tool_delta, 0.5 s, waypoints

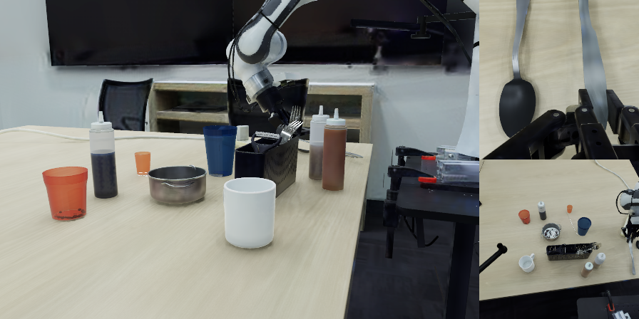R 163 199 1227, 53 80 -28, -46 -1 -89, 18. Camera 257, 0 21 98, 100 0 0

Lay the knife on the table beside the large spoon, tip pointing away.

R499498499501501502482
